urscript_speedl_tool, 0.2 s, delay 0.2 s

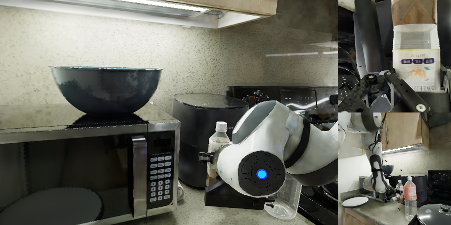R 160 265 625, 5 32 94, -100 -1 6, 57. Camera 415, 1 20 98, 100 -3 0

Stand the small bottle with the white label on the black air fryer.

speedl(in_tool([0.004, -0.002, 0.003, 0.01, 0.02, -0.02]), a=5)
rq_move(203)
